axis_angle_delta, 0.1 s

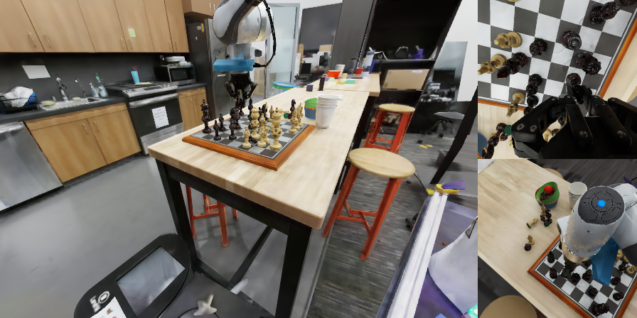R 714 -96 96, 5 -6 -100, 90 44 1, 20. Camera 152 424 271, 65 -58 -49, -67 -74 -3

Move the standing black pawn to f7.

position: 1.1 0.2 -2.3; rotation: -0.84 0.01 -0.54 1.8; gripper: 0.0
